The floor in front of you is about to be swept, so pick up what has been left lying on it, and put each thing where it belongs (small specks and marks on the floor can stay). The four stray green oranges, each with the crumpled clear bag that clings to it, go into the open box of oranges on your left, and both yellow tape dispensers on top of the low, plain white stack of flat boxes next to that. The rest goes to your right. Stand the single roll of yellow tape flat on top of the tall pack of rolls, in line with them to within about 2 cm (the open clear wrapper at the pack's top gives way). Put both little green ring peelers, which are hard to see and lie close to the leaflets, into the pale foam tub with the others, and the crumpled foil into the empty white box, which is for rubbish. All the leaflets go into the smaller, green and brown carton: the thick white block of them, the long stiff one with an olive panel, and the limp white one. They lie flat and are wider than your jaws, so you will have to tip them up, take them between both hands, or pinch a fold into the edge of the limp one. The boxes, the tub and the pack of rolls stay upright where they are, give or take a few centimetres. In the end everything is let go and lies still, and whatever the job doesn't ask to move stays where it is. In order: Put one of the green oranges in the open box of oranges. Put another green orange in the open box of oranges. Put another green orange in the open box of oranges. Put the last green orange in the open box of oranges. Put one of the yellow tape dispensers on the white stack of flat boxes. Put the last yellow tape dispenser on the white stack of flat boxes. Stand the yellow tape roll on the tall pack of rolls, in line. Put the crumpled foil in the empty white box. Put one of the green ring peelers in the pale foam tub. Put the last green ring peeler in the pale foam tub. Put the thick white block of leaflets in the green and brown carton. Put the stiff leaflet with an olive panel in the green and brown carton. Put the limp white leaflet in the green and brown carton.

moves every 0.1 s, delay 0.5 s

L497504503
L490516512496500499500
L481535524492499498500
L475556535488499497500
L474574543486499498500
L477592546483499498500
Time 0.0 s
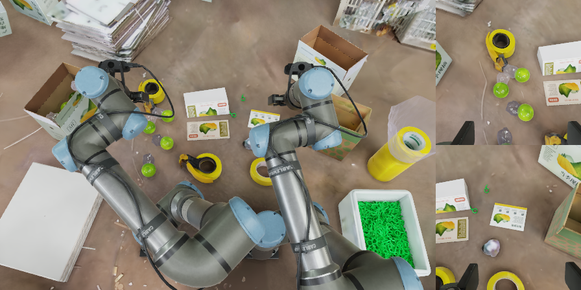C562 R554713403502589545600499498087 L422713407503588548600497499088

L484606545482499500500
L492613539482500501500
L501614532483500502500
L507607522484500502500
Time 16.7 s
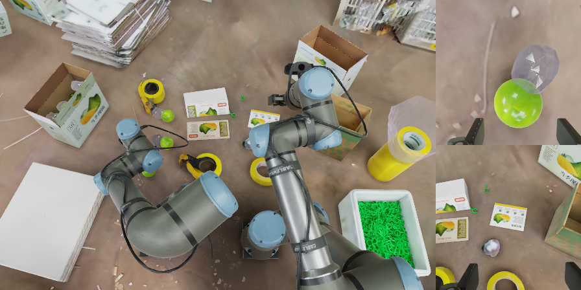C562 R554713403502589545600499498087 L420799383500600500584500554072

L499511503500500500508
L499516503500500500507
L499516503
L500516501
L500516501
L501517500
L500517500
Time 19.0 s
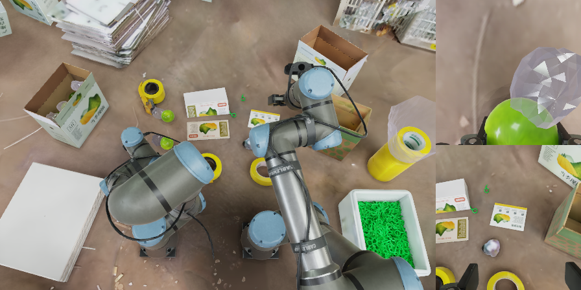C562 R554713403502589545600499498087 L420815384500600500584500554056

L500486500
L500486500
L500486501
L499487501
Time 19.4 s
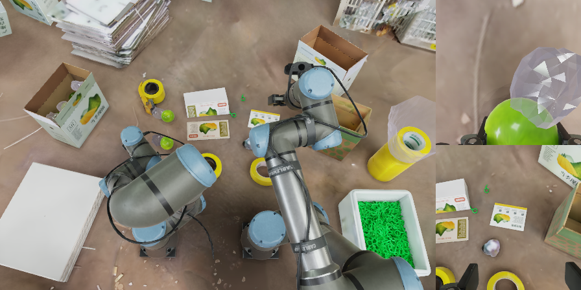C562 R554713403502589545600499498087 L420812384500600500584500554056

L500492501
L500496500
hold
hold
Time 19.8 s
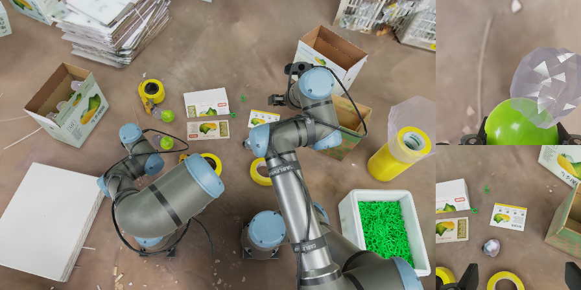C562 R554713403502589545600499498087 L420807383500600500584500554056

hold
hold
L498498502
L493493508
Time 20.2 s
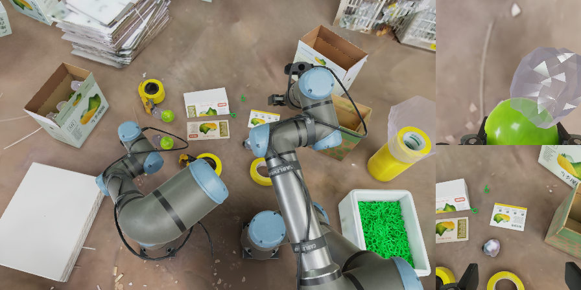C562 R554713403502589545600499498087 L420805384500600500584500554056

L485486517
L477478525500498500490
L470471532500497500490
L464465538500496500490
L458459544500496500490
L454454548500496500490
L451450549500495500490
L449448550500495500490
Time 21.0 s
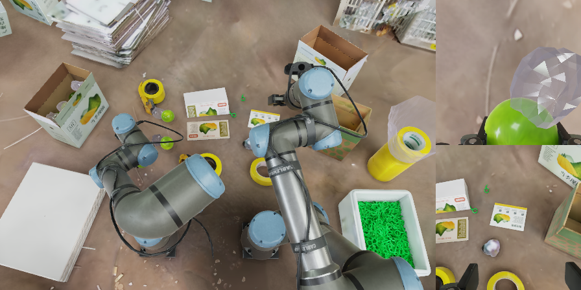C562 R554713403502589545600499498087 L413798392500600500583500556056

L447446549500495500490
L448445548500495499490
L449445546500494499490
L451447543500494500490
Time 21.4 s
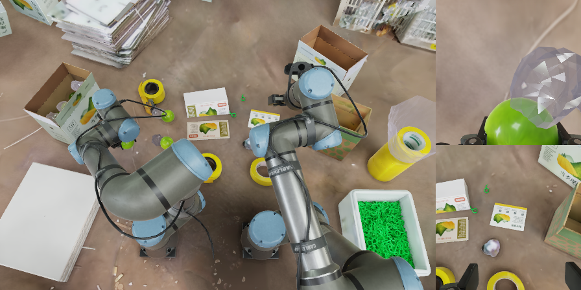C562 R554713403502589545600499498087 L397782409500600500580500560056

L452449539500495500490
L456452534500495500490
L459455530500495500490
L465459527500495500490
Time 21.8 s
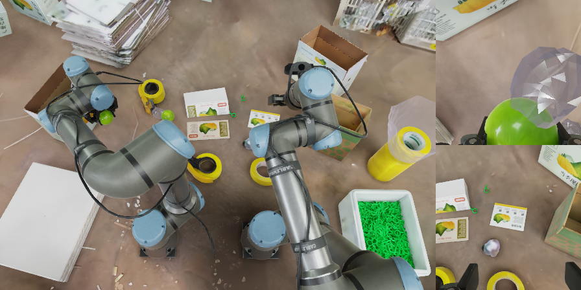C562 R554713403502589545600499498087 L378761426501600500576499565056

L468464522499496500490
L473469518499496499490
L477475514500497500490
L482480511
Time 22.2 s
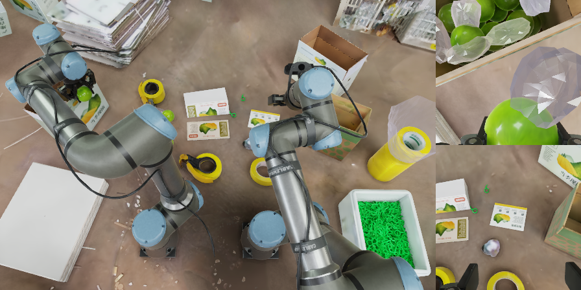C562 R554713403502589545600499498087 L362743440500600501571499570056

L488486507500498500490
L493492504
L497498502
hold
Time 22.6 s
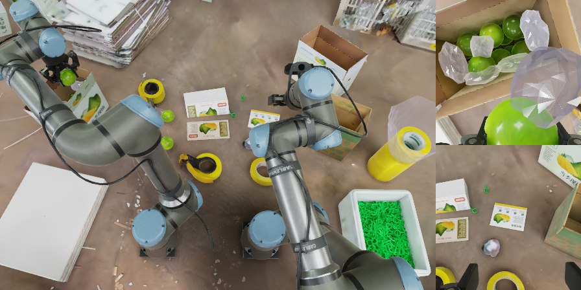C562 R554713403502589545600499498087 L352731447501600500568500573056

hold
hold
hold
L497512503500499500490
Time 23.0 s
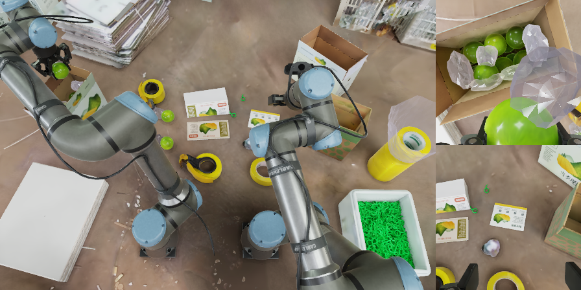C562 R554713403502589545600499498087 L348727449500600500567500575056

L490539511500496500490
L485576519500492500490
L484605522500489500490
L490613518500488500490
L496601511500490500490
L500570505499493500490
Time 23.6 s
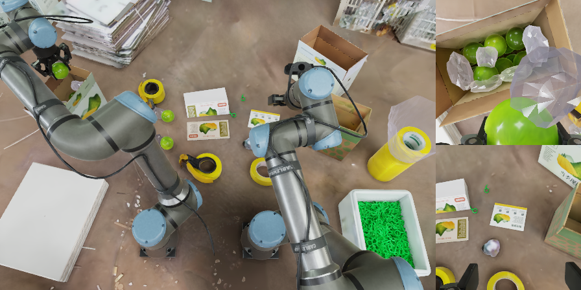C562 R554713403502589545600499498087 L347731450500600500566500576056

L501533501499497500490
L501508500
L501501500
hold
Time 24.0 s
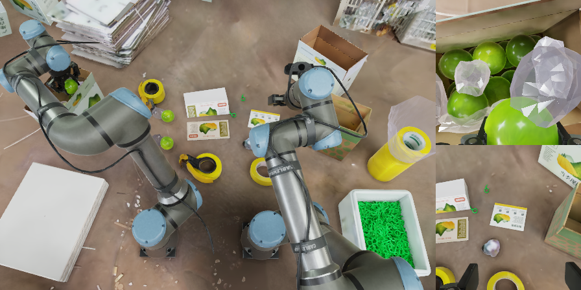C562 R554713403502589545600499498087 L342769457500600500554500584056

hold
hold
hold
L500504500
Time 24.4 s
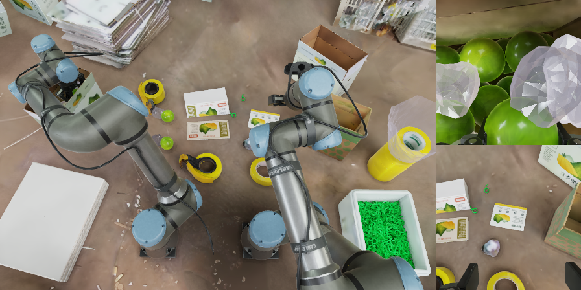C562 R554713403502589545600499498087 L343777458500600500552500585056

L500507500
L500510500
L500510500
L500510500
L500509500
L500506500500500500516
L500502500500500500516
L500500500500500500516
L500500500500500500510
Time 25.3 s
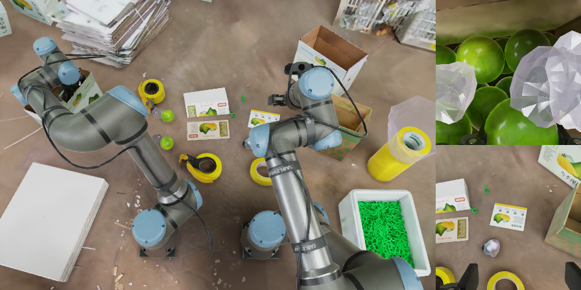C562 R554713403502589545600499498087 L343780458500600500552500585056

hold
hold
hold
hold
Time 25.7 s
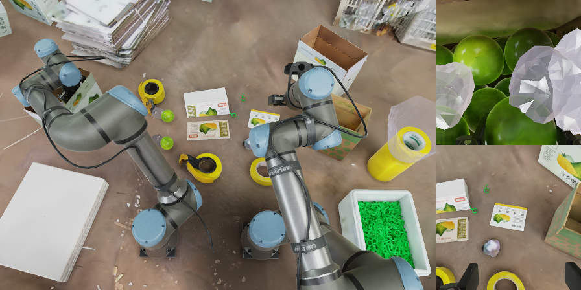C562 R554713403502589545600499498087 L343782458500600500552500585073

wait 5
L500495500
L500490500
L500485500
L499482501
L499482501
L499482501
L500484500
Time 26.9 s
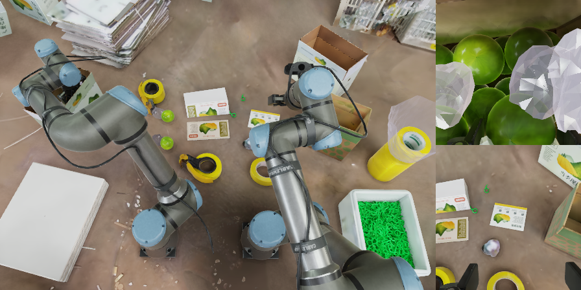C562 R554713403502589545600499498087 L343781457500600499552500585072

L500484500
L500489500
L499493501
L499497501
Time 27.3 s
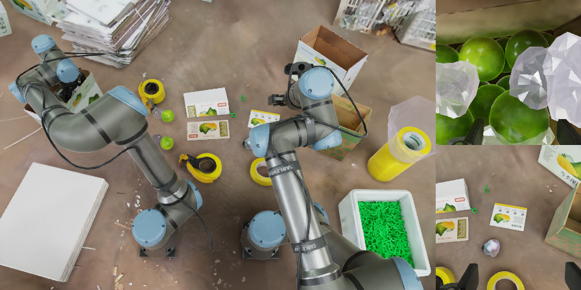C562 R554713403502589545600499498087 L343776457500600499552500585072

L499497501
hold
hold
L501488498
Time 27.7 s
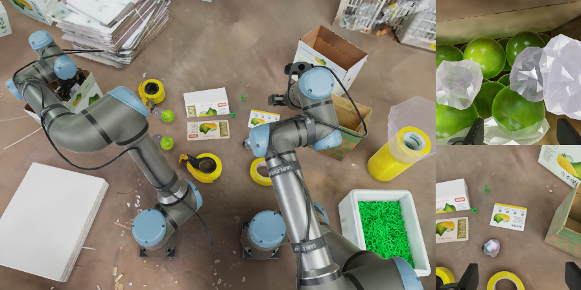C562 R554713403502589545600499498087 L343773457500600499552500585072

L503460494
L507427487
L511405481
L514408477
L512434481
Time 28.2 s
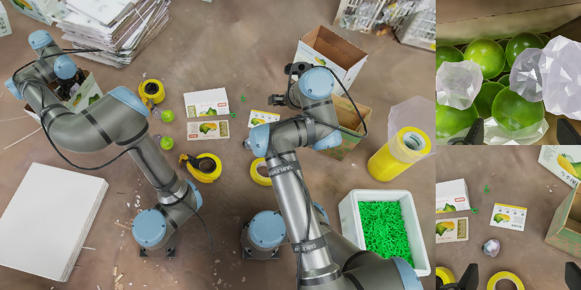C562 R554713403502589545600499498087 L343772457500600499552500585072

L506468489
L502492497
hold
hold
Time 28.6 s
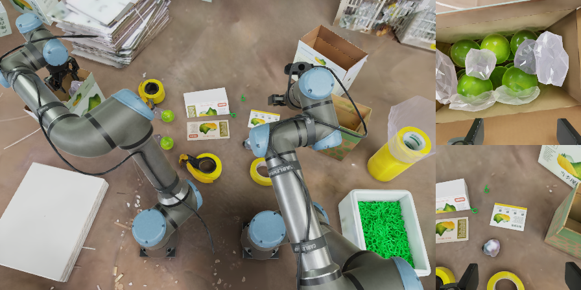C562 R554713403502589545600499498087 L347743452500600499552500585072

hold
L502501500
L511508502
L525518505500502500500
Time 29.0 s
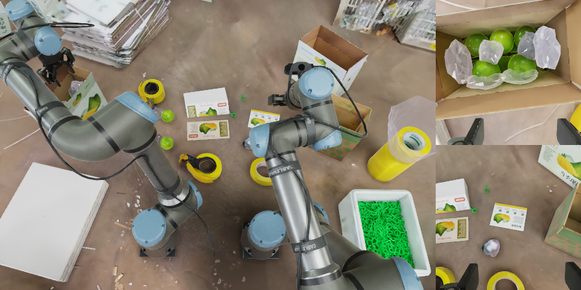C562 R554713403502589545600499498087 L348735449500600500552500585072

L540529507500503500500
L552538506500504500500
L563546502500504500500
L572552497500505500500
L579556490500506500500
L584559483500506500500
L586560474500506500500
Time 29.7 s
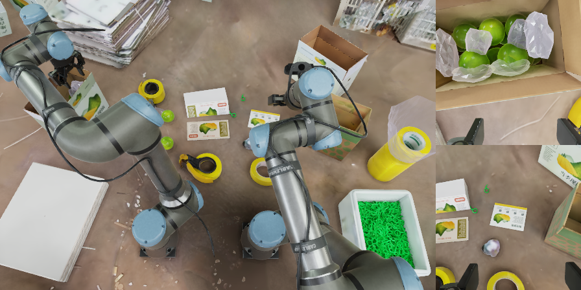C562 R554713403502589545600499498087 L360744451500600500554500584072

L586559466500506500500
L582557459500506499500
L576553454500506499500
L568548453500505500500
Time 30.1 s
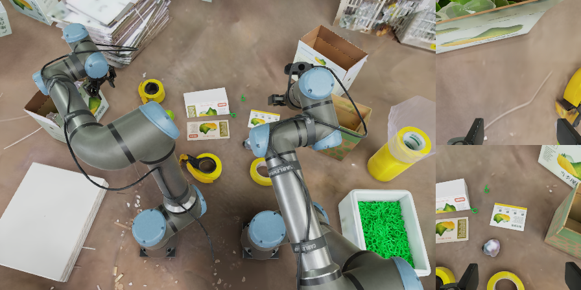C562 R554713403502589545600499498087 L388764448500600500560501580072

L558541454500504500500
L547534459500503500500
L533525467
L521516479500502500500
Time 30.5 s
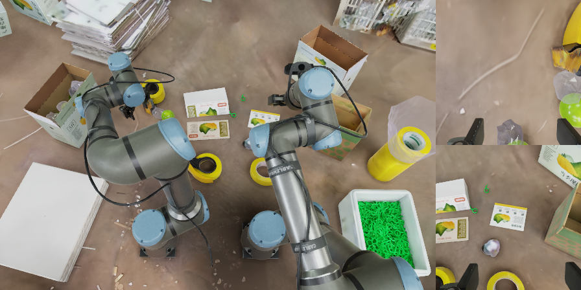C562 R554713403502589545600499498087 L417785434500600500566500575072

L509507490
L503502497
hold
hold
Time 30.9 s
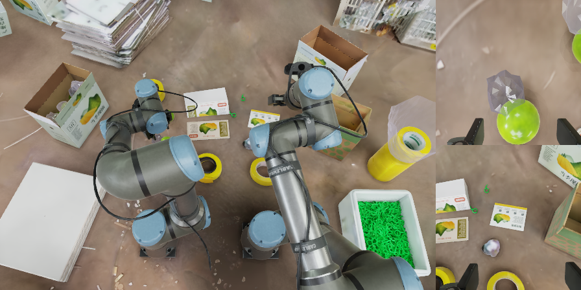C562 R554713403502589545600499498087 L435798418500600500569500572072

hold
L501506500500500500508
L501511502500500500508
L501516502500500500507
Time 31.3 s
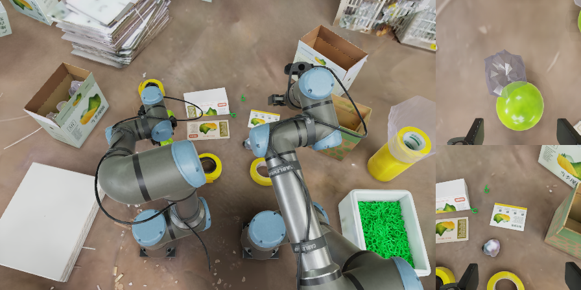C562 R554713403502589545600499498087 L438799416500600500570500572072

L500517502
L500517501
L500517501
L500517500
L500517499
L500516499
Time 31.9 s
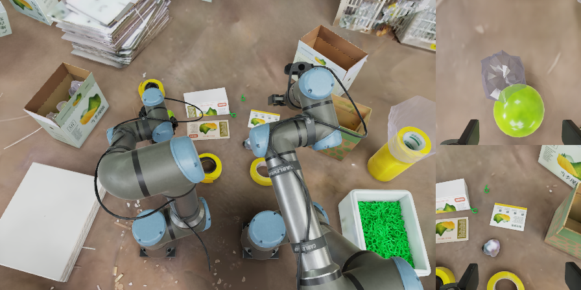C562 R554713403502589545600499498087 L438804417500600500570500572080

L500515499
L500514500
L500513500
L500508500
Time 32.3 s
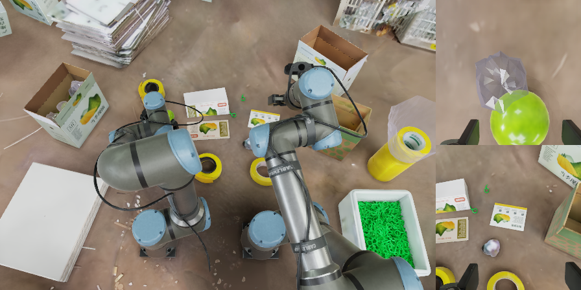C562 R554713403502589545600499498087 L438809417500600500570500572080

L500504500
hold
hold
hold
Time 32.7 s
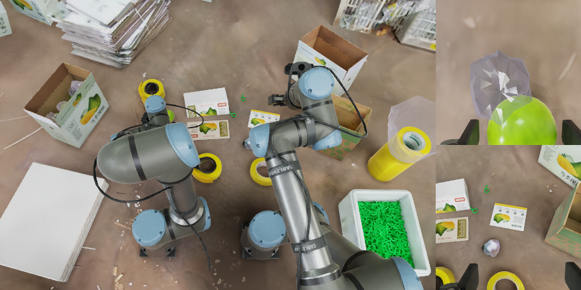C562 R554713403502589545600499498087 L438814417500600500570500572080

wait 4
L500499500500500500460
L500498500500500500460
L500498500500500500460
L500498500501500500460
L500499500501500500460
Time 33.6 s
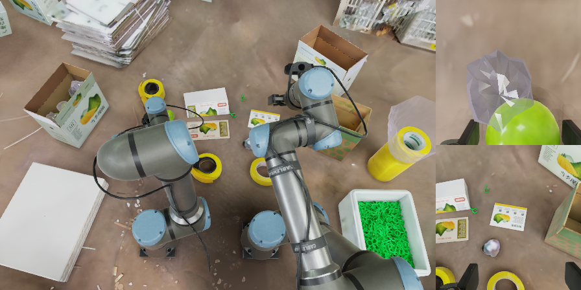C562 R554713403502589545600499498087 L438815417500600500570500572080

L500499500500500500460
L500495500500500500460
L500490500
L500487500
